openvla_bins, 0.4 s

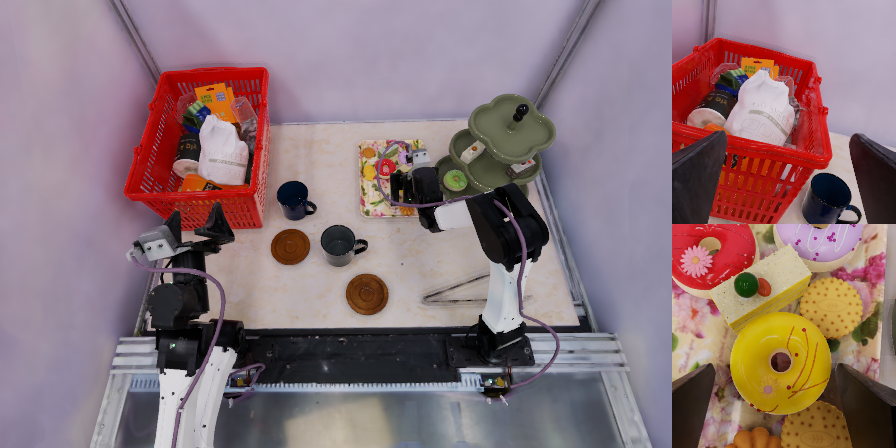R 216 -107 1112, -11 -52 85, 99 -15 4, 85. L -275 -24 723, -17 -97 19, 96 -21 -21, 86. Camera 954, -4 -49 -87

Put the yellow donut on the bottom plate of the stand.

128 129 129 127 128 128 255 128 128 128 128 128 128 255
